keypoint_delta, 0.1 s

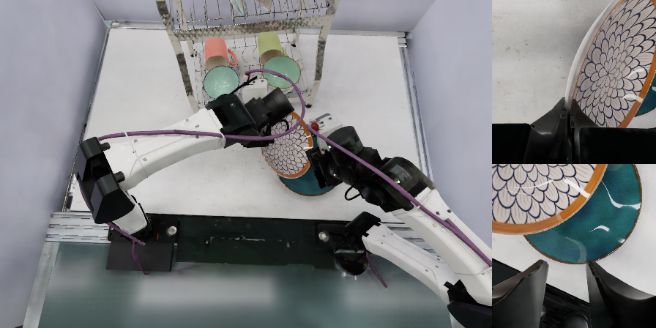R 198 662 196, -21 84 51, 89 -6 46, 41. L 36 661 279, 18 87 45, 98 -19 -1, 4. Camera 827, 0 95 30, 100 0 0

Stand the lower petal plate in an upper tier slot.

R474487475495478538511463543 L464444518502500497511498501
